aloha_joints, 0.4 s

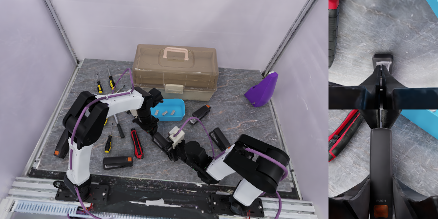R joints 54 96 15 63 4 1, 218 -14 48, 60 73 -32, 77 -64 0, 29. L joints -35 117 81 -56 5 -86, 270 53 33, -8 -6 -100, 77 -63 -2, 0. Camera -127 -19 854, 55 3 -83, 7 -100 1
[-0.615, 2.038, 1.421, -0.980, 0.081, -1.494, 0.00, 0.950, 1.682, 0.257, 1.094, 0.075, 0.015, 0.32]

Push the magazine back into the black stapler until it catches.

[-0.554, 2.020, 1.456, -1.029, 0.121, -1.431, 0.00, 0.950, 1.682, 0.257, 1.094, 0.075, 0.015, 0.00]
